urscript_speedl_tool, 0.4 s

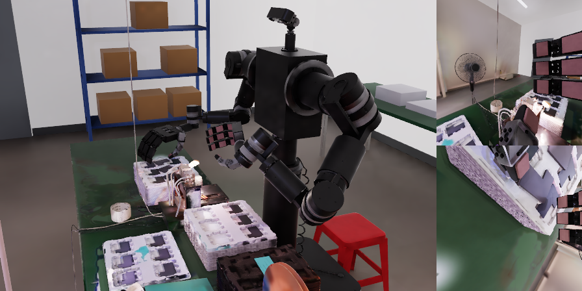R -299 862 2175, 19 47 -86, -98 13 -14, 94, tips -33 89 163, 13 189 211, 9 213 185, 11 232 155. L -16 630 1651, -21 85 48, 45 52 -73, 47, tips -21 -99 157, -28 -146 161, -33 -167 137, -34 -183 108. Camera 985, 0 34 94, 100 0 0

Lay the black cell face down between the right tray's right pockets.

speedl(in_tool([0.023, -0.007, -0.012, 0.00, 0.00, 0.00]), a=5) # right
rq_move(50) # right
set_thumb([0.000, 0.000, 0.000]) # right
set_index([0.000, 0.000, 0.000]) # right
set_middle([0.000, 0.000, 0.000]) # right
set_ring([0.000, 0.000, 0.000]) # right
speedl(in_tool([0.000, 0.000, 0.000, 0.00, 0.00, 0.00]), a=5) # left
rq_move(157) # left
set_thumb([0.000, 0.000, 0.000]) # left
set_index([0.000, 0.000, 0.000]) # left
set_middle([0.000, 0.000, 0.000]) # left
set_ring([0.000, 0.000, 0.000]) # left
